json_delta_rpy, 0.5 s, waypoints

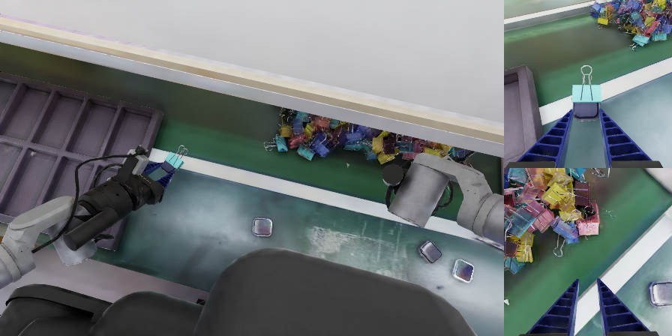R 424 -319 59, 32 -36 -88, -66 -75 6, 28. L 334 307 72, 76 -31 -58, -38 -93 0, 39. Camera 130 26 876, 31 8 -95, 25 -97 0

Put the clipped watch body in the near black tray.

{"right": {"position": {"x": 49.8, "y": -50.3, "z": -9.1}, "rotation": {"roll": -7.7, "pitch": -2.2, "yaw": 12.0}, "grip": 0.25}, "left": {"position": {"x": 33.0, "y": 128.9, "z": -4.1}, "rotation": {"roll": 0.1, "pitch": -0.1, "yaw": 20.3}, "grip": 0.00}}
